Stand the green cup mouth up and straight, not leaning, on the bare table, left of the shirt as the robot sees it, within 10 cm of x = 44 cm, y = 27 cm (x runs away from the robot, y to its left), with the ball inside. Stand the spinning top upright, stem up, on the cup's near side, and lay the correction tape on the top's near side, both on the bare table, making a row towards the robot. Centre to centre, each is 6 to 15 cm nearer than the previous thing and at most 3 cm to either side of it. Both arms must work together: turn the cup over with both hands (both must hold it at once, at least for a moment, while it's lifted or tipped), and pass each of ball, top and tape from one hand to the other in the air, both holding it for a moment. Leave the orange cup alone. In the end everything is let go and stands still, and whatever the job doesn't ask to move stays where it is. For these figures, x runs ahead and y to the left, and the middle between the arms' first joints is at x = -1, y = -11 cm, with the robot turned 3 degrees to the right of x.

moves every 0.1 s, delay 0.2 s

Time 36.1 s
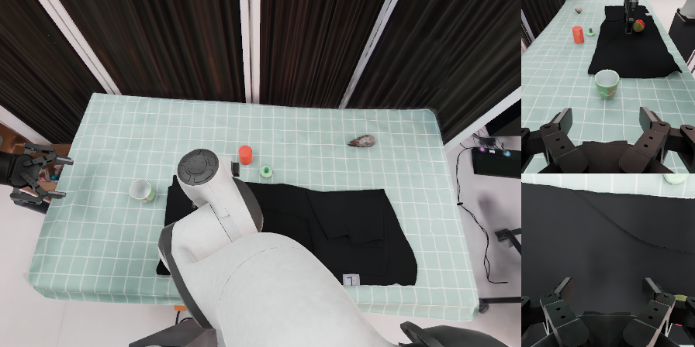C569 R487698296506600501600494500078e530559221 L383680316583556501502500400078e393574243

R564497455499498506500
R542495463499498506500
R525495469499497506500
R511495475499497505500
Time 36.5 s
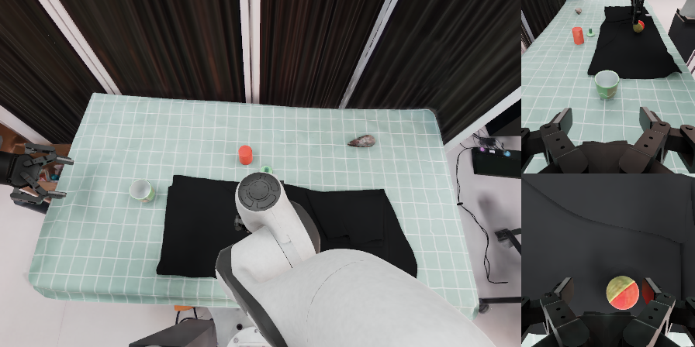C569 R508699287505600501600495500078e542553218 L383680316583556501502500400078e393574243

R505496480499497505500
R503497482500498504500
R503497483500498504500
R503497483499498504500
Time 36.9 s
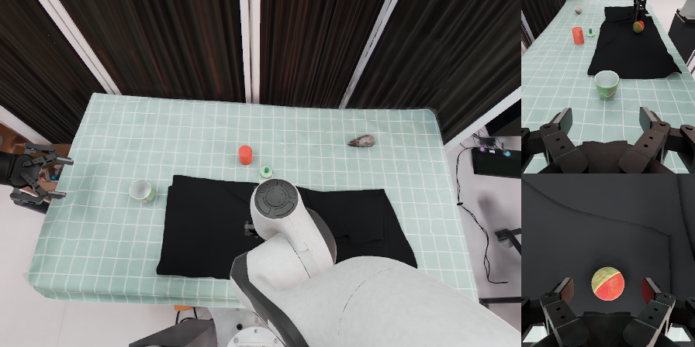C569 R510698286504600501600496501078e546552217 L383680316583556501502500400078e393574243

R503497483499499504500
R503497483499499504500
R503497485499499504500
R502498489499499503500
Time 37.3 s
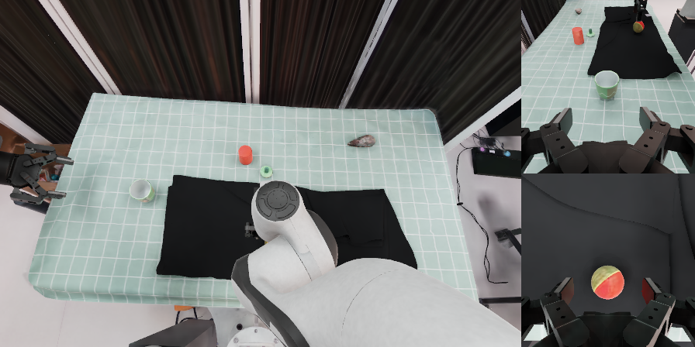C569 R511698284503600501600497501078e548551216 L383680316583556501502500400078e393574243

R500498494
R498500498
R498501501
R498502502
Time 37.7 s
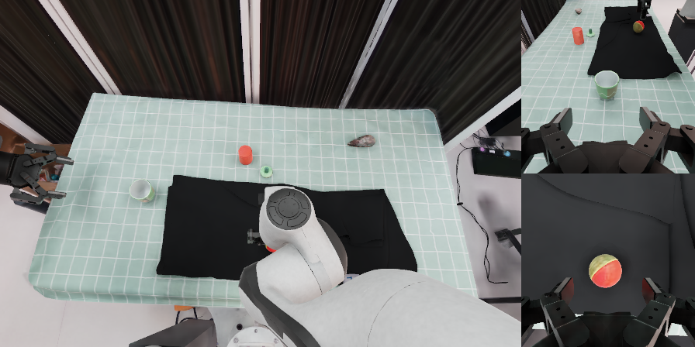C569 R511697281500600500600500503078e552550214 L383680316583556501502500400078e393574243

R498503502
R498503502
R499503503
R500503503
R501503504
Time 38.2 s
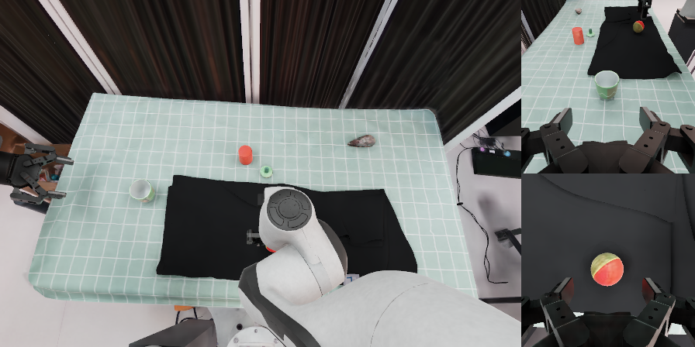C569 R511697280499600500600501503078e552550214 L383680316583556501502500400078e393574243

R501503504
R500503504
R500503503
R500502502
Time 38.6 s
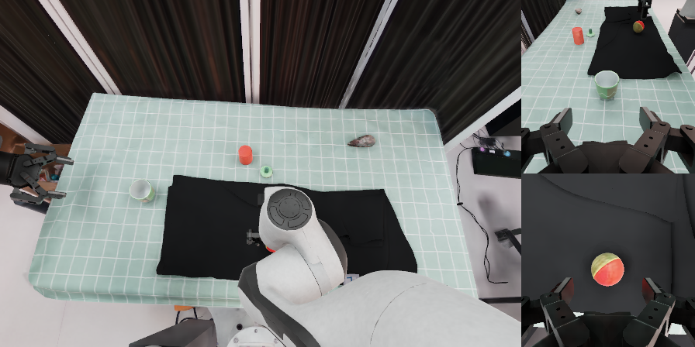C569 R511697281499600500600501502078e552550214 L383680316583556501502500400078e393574243

hold
hold
hold
hold
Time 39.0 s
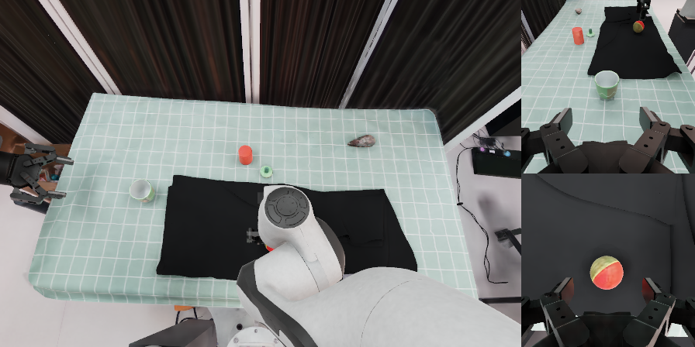C569 R511698282501600500600499502078e550551215 L383680316583556501502500400078e393574243

hold
R500503499
R500508499
R500519499
R500529500
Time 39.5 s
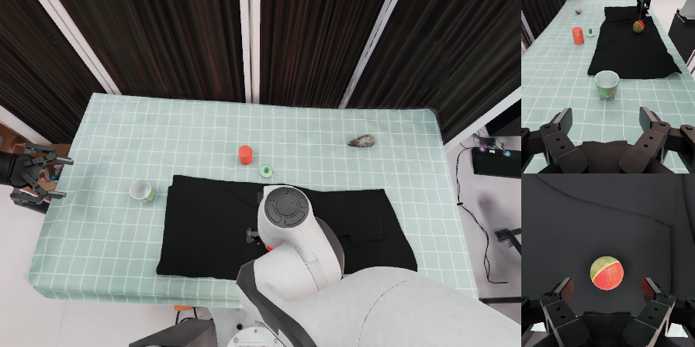C569 R511698281500600500600500502078e549551216 L383680316583556501502500400078e393574243

R501533500
R502534501
R503525503
R503515505
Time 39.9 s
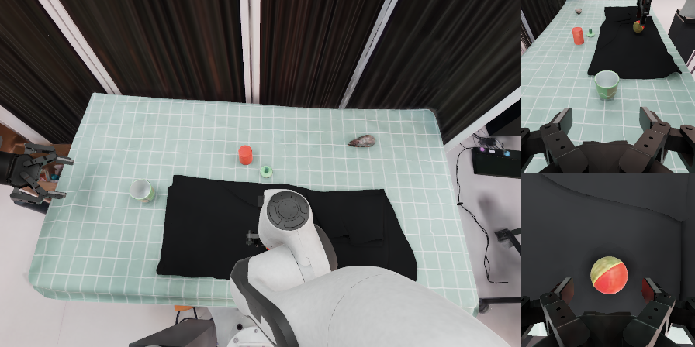C569 R510705280499600499600501502078e542553218 L383680316583556501502500400078e393574243

R502506507
R501500506
R501498505 L508500501
R501498504 L517499502
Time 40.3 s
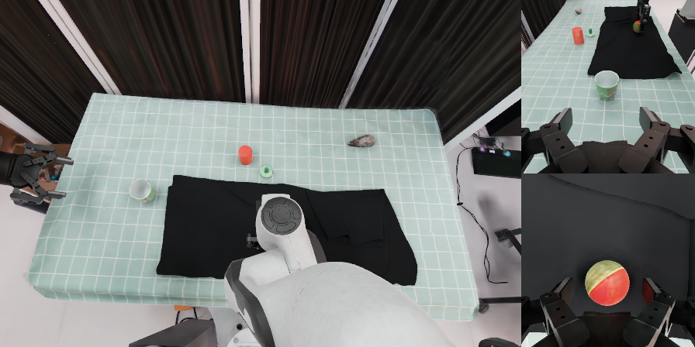C569 R511710280502600499600498502078e537555221 L383680316583556501502500400078e393574243

R501499502501500501460 L540498505
R501499501501500501460 L561497507
R500499499500500501460 L579496508
R500500498500500500460 L589493506501498503500
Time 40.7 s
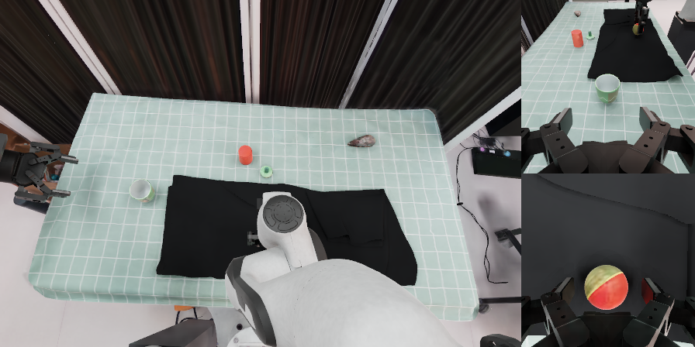C569 R511709282501600500600499502062e537555221 L389680318584554500501499400078e396573243

R500500498500500500460 L591490503501498503500
R500500498500500500460 L590489500501498504500
R500493498500500500460 L586489498500498504500
R500487498500500500460 L584491498500497504500
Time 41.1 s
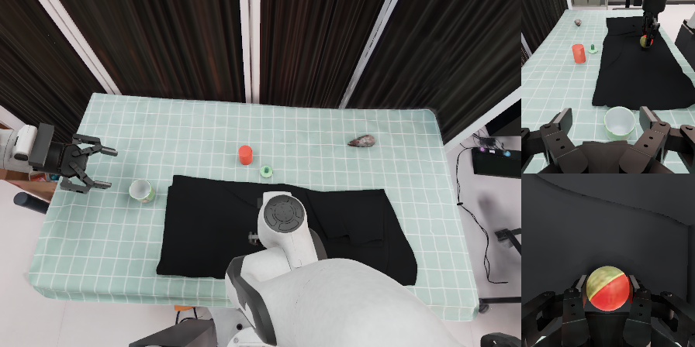C569 R511709282501600500600499502043e537555221 L416679324585553499499500400078e404567243

R499472500 L576493498500497504500
R496457501500501501490 L569495498501497504500
R481451512499501508490 L553496496501497503500
R465450522498501515490 L539496495501497503500
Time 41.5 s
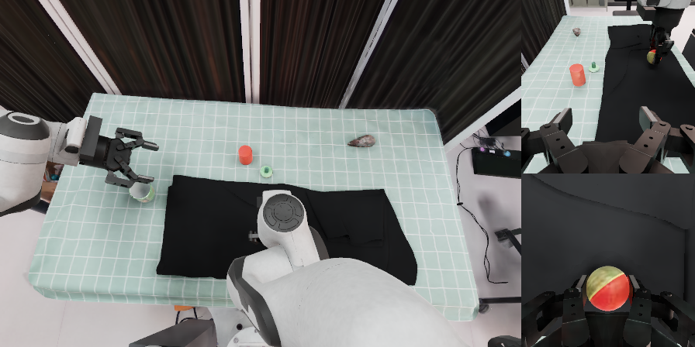C569 R511706283502600502600498503043e540554220 L442677326585553499499499400078e414562242

R450459537498500521490 L520497494501497503500
R459474532498500516490 L507498494501497503500
R452484541498499517490 L501498494501496503500
R445491550497499519490 L499499494501496503500
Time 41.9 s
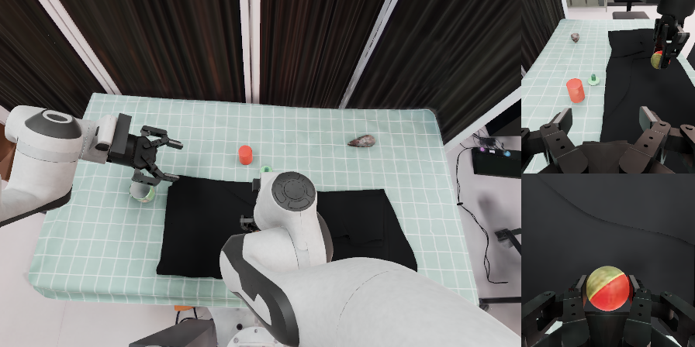C569 R500693292482598502598517502043e545552217 L452676327584554498499499400078e418561242

R435494561497498523490 L499499493501497503500
R431496569498498524490 L499498493501497503500
R431498571498499524490 L500498493501497503500
R440500562498499520490 L500498493501498502500
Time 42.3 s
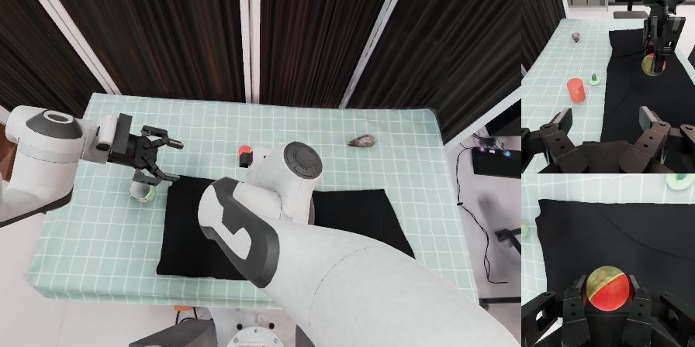C569 R482686305459591501591541502043e540555223 L452676327584554499500499400078e419560241

R449501552498499517490 L500498494
R463502537498498511490 L500499497
R474501524499498508490
R484499514499498505490 L500501502
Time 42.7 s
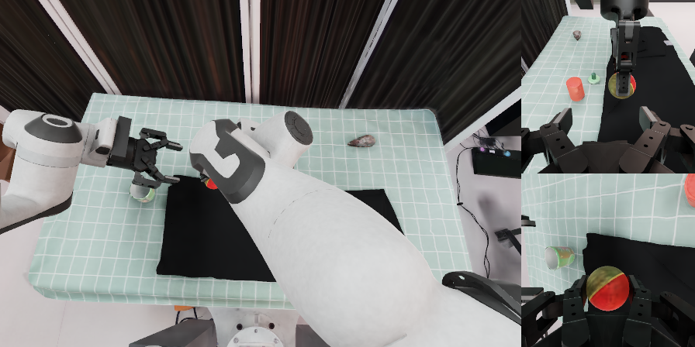C569 R468686321442582501582558501043e532562233 L452675325583556501502499400078e420559239

R490498507499499503490 L500502502
R494497504 L500502502
R496497503 L500502502
R496498502 L500502502
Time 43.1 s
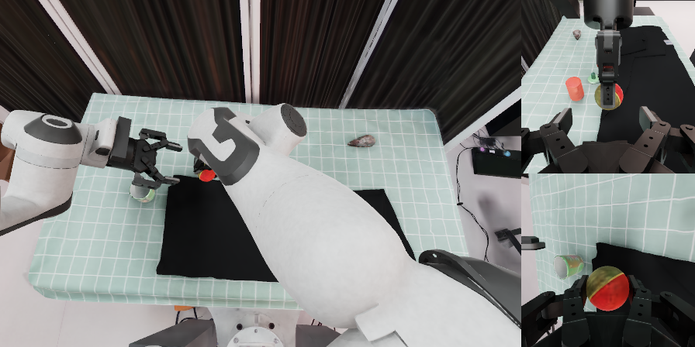C569 R465686324440580500580560501043e530565236 L452675324583556501502500400078e421558238

R496498502 L500502502
R497498503 L500502502
R498500503 L500502502
R499501502 L500502502
